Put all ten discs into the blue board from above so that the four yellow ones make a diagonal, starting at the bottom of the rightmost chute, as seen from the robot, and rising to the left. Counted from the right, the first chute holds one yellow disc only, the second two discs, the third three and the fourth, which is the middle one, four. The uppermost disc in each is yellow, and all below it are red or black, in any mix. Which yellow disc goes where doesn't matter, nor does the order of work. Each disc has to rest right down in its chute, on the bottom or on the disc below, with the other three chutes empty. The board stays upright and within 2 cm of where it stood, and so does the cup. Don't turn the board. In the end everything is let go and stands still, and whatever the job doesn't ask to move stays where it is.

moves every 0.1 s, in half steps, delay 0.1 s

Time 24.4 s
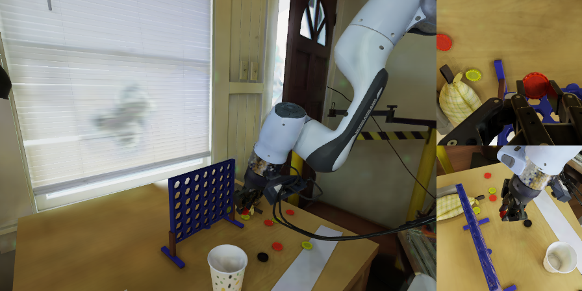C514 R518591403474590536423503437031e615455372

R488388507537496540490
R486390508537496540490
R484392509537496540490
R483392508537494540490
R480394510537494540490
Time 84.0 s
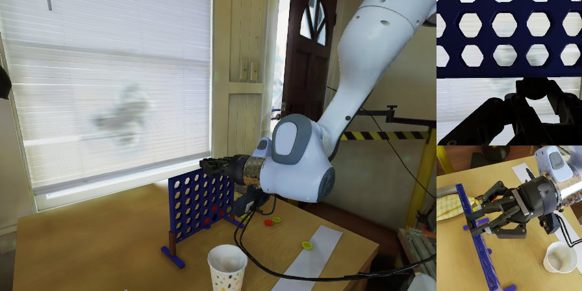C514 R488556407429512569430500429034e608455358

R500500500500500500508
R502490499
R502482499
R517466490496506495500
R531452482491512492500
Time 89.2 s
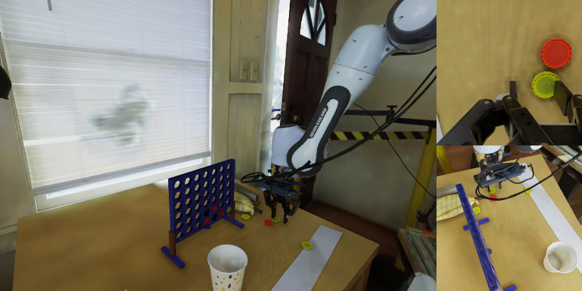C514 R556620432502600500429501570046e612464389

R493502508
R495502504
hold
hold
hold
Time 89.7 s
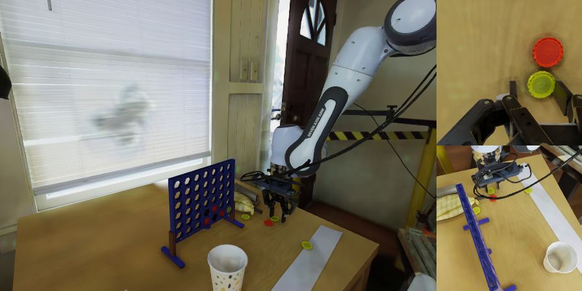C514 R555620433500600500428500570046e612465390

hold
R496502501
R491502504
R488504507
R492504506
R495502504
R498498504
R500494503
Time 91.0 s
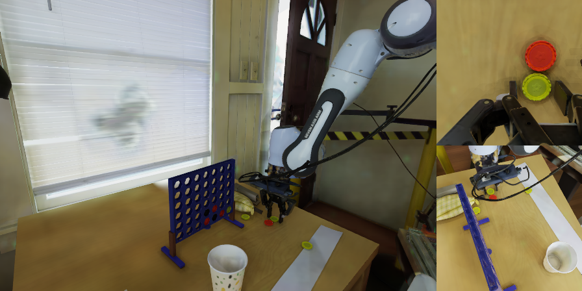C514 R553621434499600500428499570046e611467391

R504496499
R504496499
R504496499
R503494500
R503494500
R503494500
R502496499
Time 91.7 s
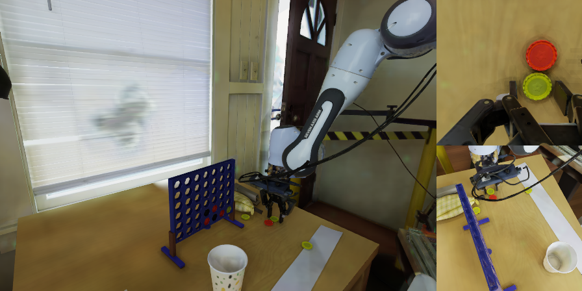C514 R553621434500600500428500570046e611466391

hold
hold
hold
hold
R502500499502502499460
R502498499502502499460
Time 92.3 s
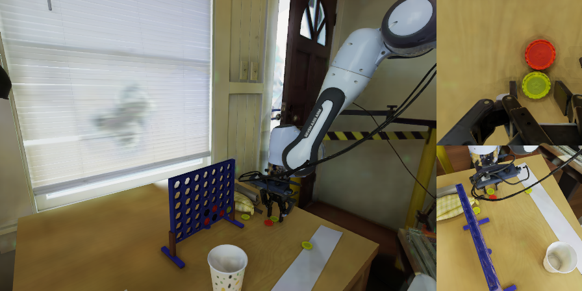C514 R553620434500600500428500570044e611466391

R502498499502502499460
R502496499500502500467
R503494498500502500470
R504492499500502500470
R506482501500502500470
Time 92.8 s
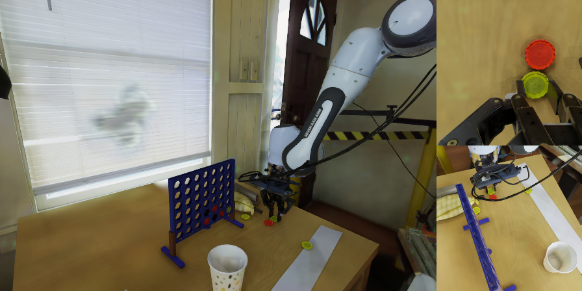C514 R553620434500600500428500569031e611466390

R508472501
R510458503504496495490
R512446503507490492490
R516432505516478485490
R520422507524468482490
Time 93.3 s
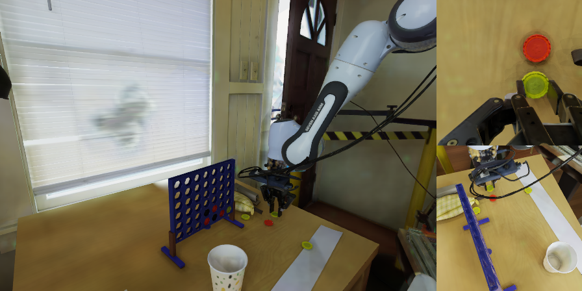C514 R554614435502600502426501568031e613463387

R518412504530464480490
R516408501530462480490
R502408493533462481490
R490412487534462482490
R474418479536462485490
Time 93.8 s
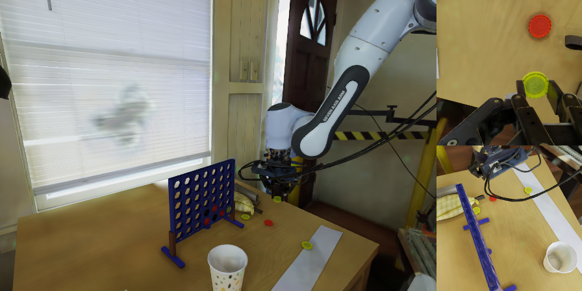C514 R554599437512597521412501548031e617455376

R464426472535462487490
R457432469534460489490
R453436470536460491490
R451438471537460493490
R450440470538460494490
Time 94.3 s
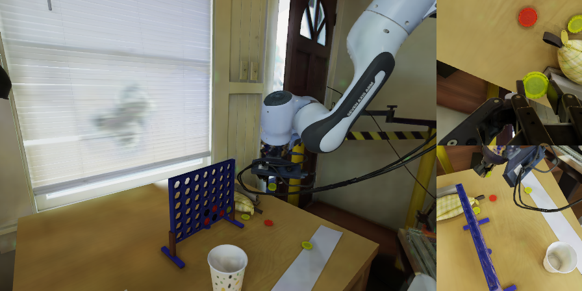C514 R546585432512588546403501524031e620450366

R448440467538460497490
R445442466537460500490
R444442465536460501490
R443442463537460503490
R441442461537458503490
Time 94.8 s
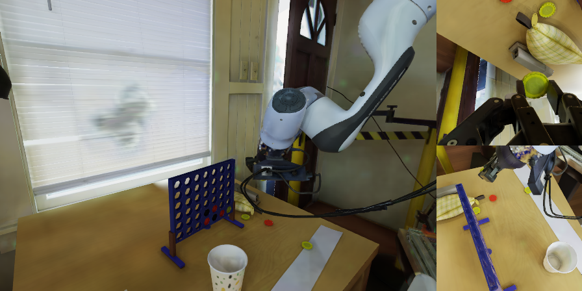C514 R536573427499574567400500498031e623448360

R440442460536458505490
R440444460536458508490
R440444460534458509490
R439446461534458512490
R439448461534456512490
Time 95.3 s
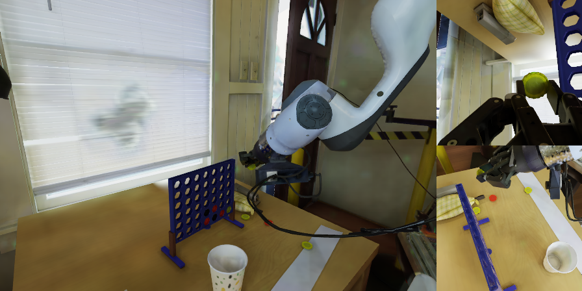C514 R524561421478555580404500473031e626447357

R435450466532456513490
R432452469531456515490
R427460479529458516490
R430470487528460517490
R444484492520468513490
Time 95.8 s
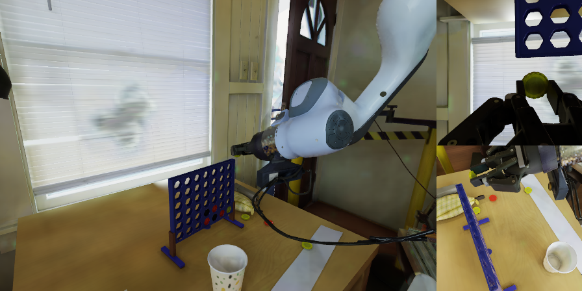C514 R512549418452533581414500449031e627446355

R452508499516472511490
R456526505513472510490
R461538511512474509490
R468542511509480506490
R476546508505484504490
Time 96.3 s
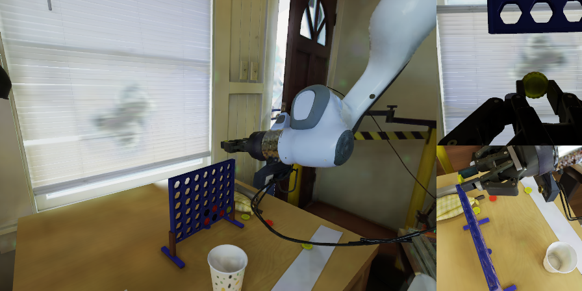C514 R504545418436517575424500435031e624447356

R480546503502486503490
R481546502501486502490
R485548504501486502490
R490544503500490500490
R491544502499492498490
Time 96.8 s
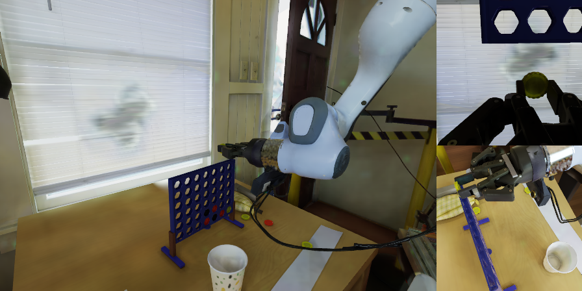C514 R502548419431511572428500431031e620449358

R494544499498494497490
R493538498496494495490
R493534498496494495490
R493532498496494495490
R493530498496496495490
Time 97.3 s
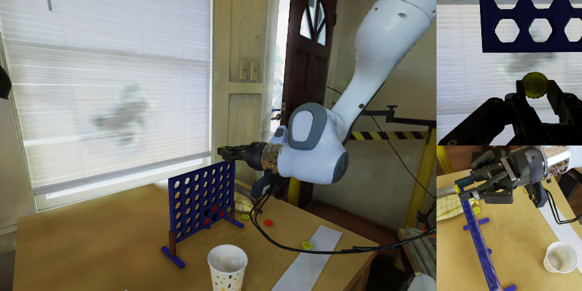C514 R501550420430510571429500430031e618450359

R494530499496496495490
R494530499496496495490
R494528499495496496490
R494522499
R494512499
R493504498
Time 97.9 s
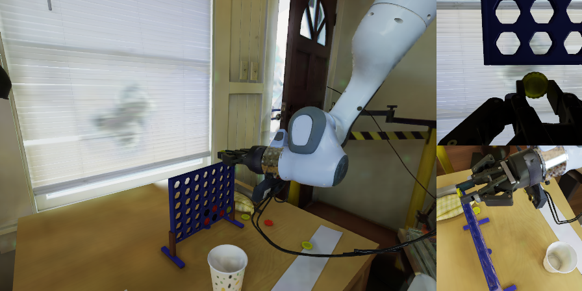C514 R502553420430512570429500429031e617451360

R493498498
R496496498
hold
hold
hold
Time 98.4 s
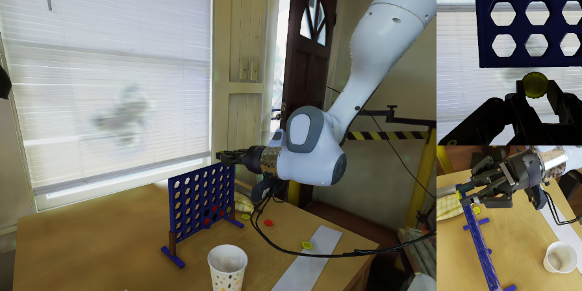C514 R500554420429513569430500429031e616451360

hold
R503502498
R503504498
R503508498
R503514498
R503518498
R504522499
R503516500
R503508500
hold
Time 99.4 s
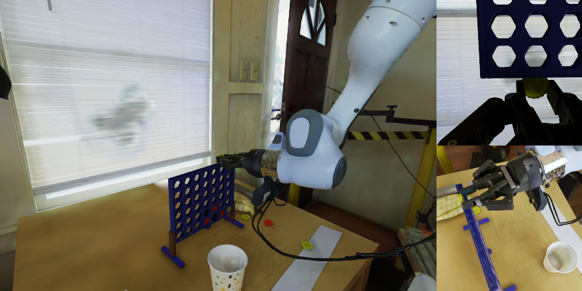C514 R501557419429514569430500429031e615452360

hold
hold
hold
hold
hold
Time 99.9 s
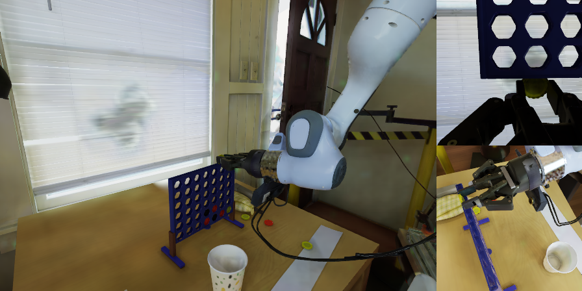C514 R501557419429514569430500429031e615452360

hold
hold
hold
hold
hold
R502500499502500499516
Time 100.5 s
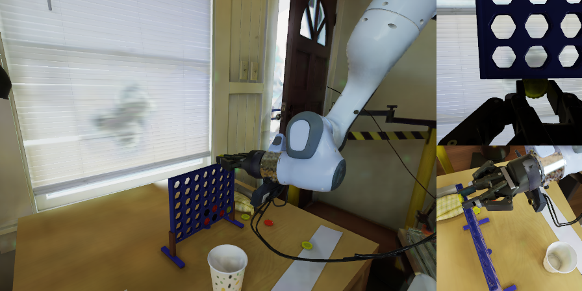C514 R501557419429513570430500429031e614452361

R502500499502500499516
R502500499500500500516
R500500500500500500509
R502486499
R503474498
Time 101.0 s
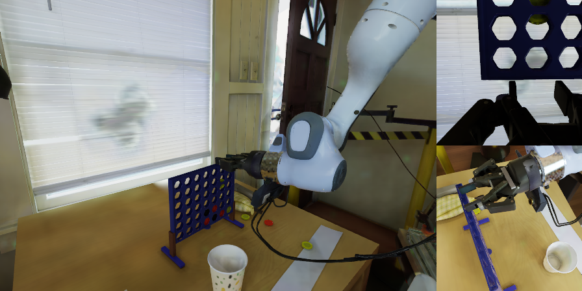C514 R501557419429513570430500429047e615452360

R522460479495500494500
R540448460489500488500
R564460442480502477500
R579470432476504471500
R576480438477502472500
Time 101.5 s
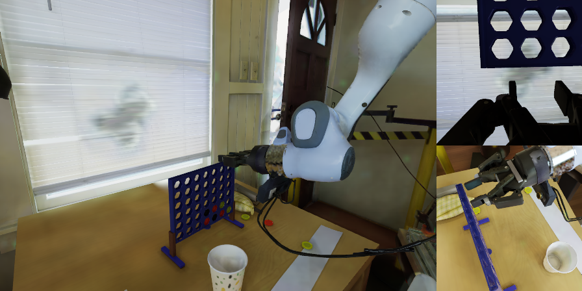C514 R505554415430521569430499429047e621449358

R577502443476502471500
R580522450472502469500
R570528460476502471500
R569538479473502470500
R569548496472502469500
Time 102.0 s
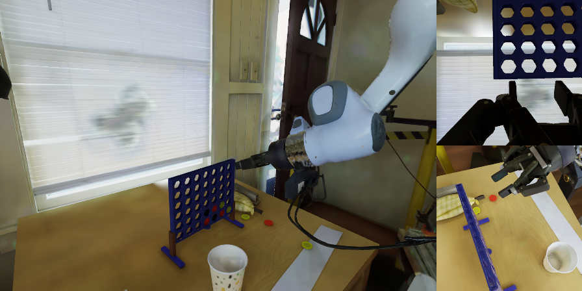C514 R517557405437543564428499430047e634444354

R561544505474502472500
R557548520474502472500
R553552528471502471500
R543548528473500473500
R537554537470500473500
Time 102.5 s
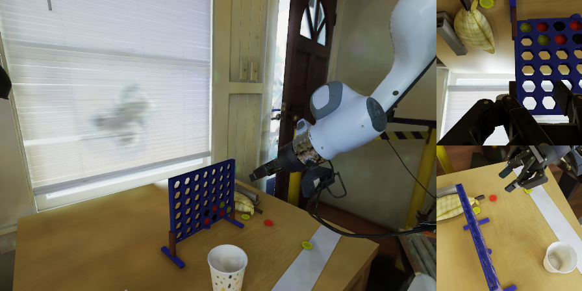C514 R529568407447563557427500432047e635444356

R529560543469500471500
R517552542471498474500
R513556550468498474500
R510558550468498474500
R501544542474496482500
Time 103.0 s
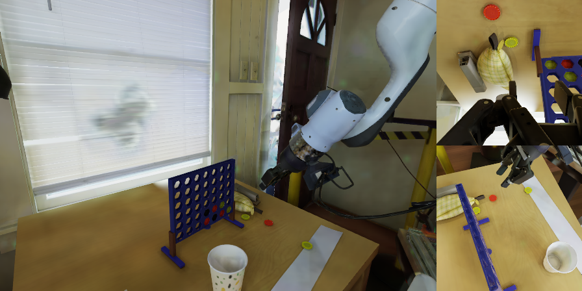C514 R538578414462581545425502434047e632446362

R496534535480494487500
R495532534482494489500
R494526532483494490500
R499532536480496487500
R501528529483496490500
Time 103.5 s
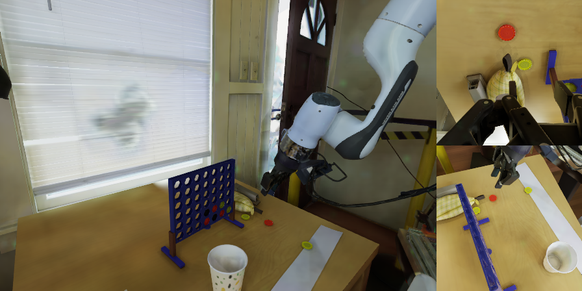C514 R541586421473590534424502435047e626449368

R505528526483496490500
R509544533479496486500
R514560539474498479500
R509556538476498481500
R495568534473498480500
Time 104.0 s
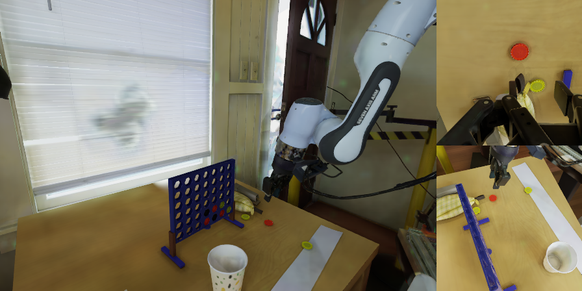C514 R546595425484596521424501435047e624452374

R485578526470498480500
R478572521471498481500
R472572519478498487500
R470564517481500492500
R471556514485500494500
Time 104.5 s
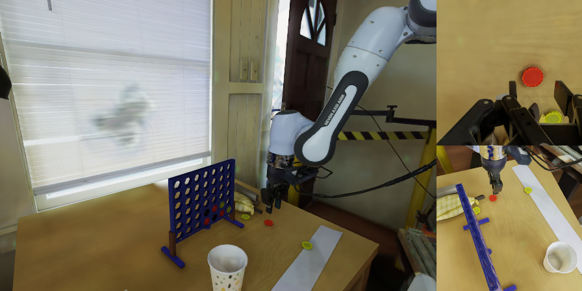C514 R549608427498600506424502435047e618459385

R472542513489500496500
R474532515493500500500
R476526515
R478520514
R479518516
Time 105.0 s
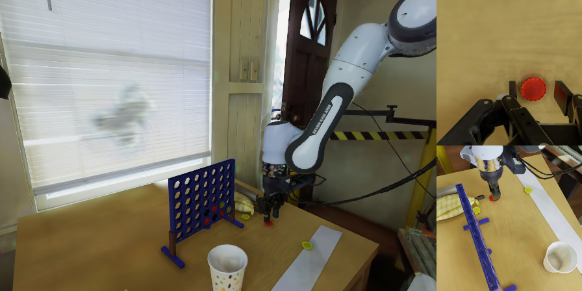C514 R548617426502600500423501436047e614465391

R480516517
R480516520
R480516520
R480512523
R480506523504498505500
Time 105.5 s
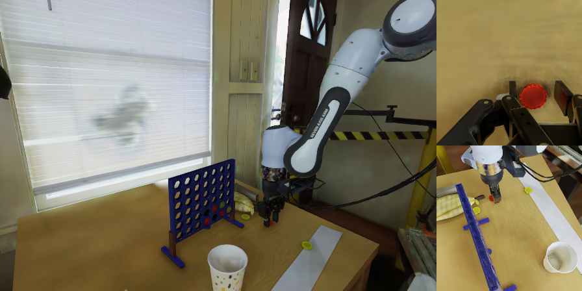C514 R548620426502600498423501436047e613467393

R481502524504498505500
R480498523504498505500
R481498522504498505500
R481498522504498505500
R484500519
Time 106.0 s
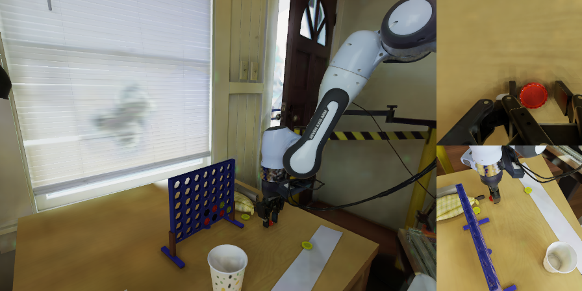C514 R547621427501600499423500436047e613468394

R490502513
R494502505
hold
hold
hold
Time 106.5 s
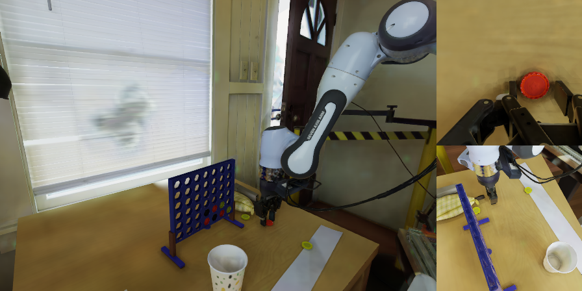C514 R545621429500600500424500435047e612469394

hold
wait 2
R502498499500500500460
R502500499500500500460
R502498499500500500460
R502498499500500500466
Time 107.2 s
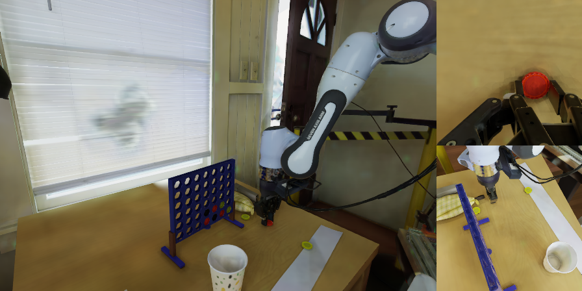C514 R545621429500600500424500435032e612469394

R505486496500500500469
R505480496500500500469
R507462492500500500469
R510446490
R512424483505500504490
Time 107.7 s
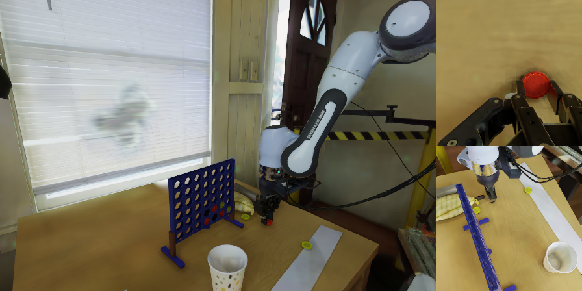C514 R544619429499600501424500435031e612467393

R522408476510500507490
R525388469520498517490
R524372462532498526490
R509368451538500531490
R493368440542502533490
